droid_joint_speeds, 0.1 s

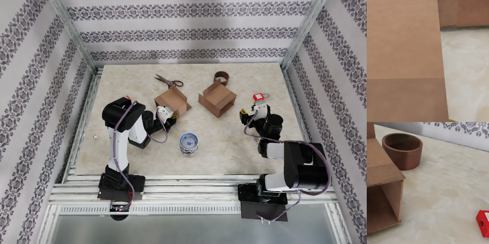R joints 0 81 15 53 -14 -13, 361 -259 129, 94 26 -23, 30 -94 16, 71. L joints -17 120 23 81 26 7, 349 104 39, 67 -70 -26, -72 -69 0, 2. Camera -193 -7 925, 50 6 -87, 9 -100 -2

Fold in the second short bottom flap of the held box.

[-0.04, -0.15, 0.08, -0.18, -0.46, -0.28, 0.24, 0.00, -0.77, -0.03, -0.72, 0.15, 0.19, 1.00]
